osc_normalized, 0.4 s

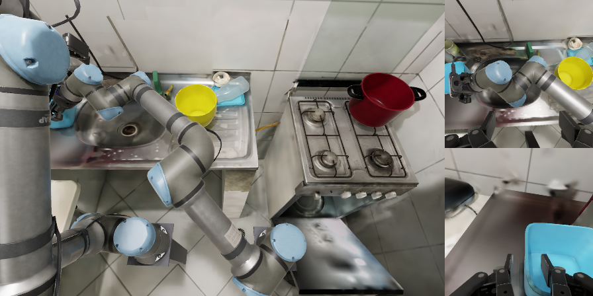R 444 671 912, -9 80 -59, 98 19 11, 42. L 353 363 1253, 44 -1 -90, -1 -100 1, 88. Camera -100 -21 1642, 49 0 -87, 3 -100 2

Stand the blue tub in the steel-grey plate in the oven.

[-0.006, 0.071, -0.111, 0.000, 0.001, 0.007, 0.95, 0.000, 0.000, 0.000, 0.000, 0.000, 0.000, -1.00]
